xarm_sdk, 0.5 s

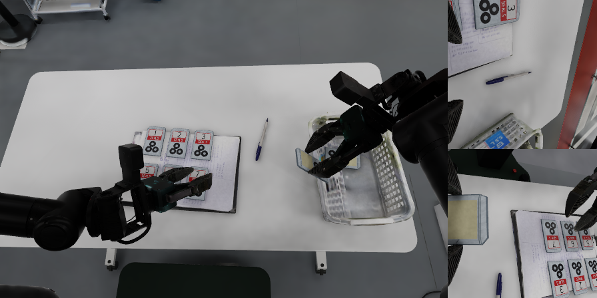R 405 -353 174, -22 62 -75, 95 -2 -30, 57. L 399 -100 117, 56 -61 -56, -38 -79 48, 64. Camera 133 -214 858, 41 8 -91, 3 -100 -7
right.set_servo_cartesian([405.1, -353.0, 174.4, -158.2, -35.8, 75.4])
right.set_gripper_position(518)
left.set_servo_cartesian([399.2, -99.9, 117.4, 139.8, -42.5, 4.1])
left.set_gripper_position(574)

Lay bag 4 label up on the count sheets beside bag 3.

right.set_servo_cartesian([413.6, -295.2, 199.7, -145.3, -45.7, 63.8])
right.set_gripper_position(376)
left.set_servo_cartesian([397.1, -106.7, 139.1, 122.7, -47.1, 12.5])
left.set_gripper_position(577)
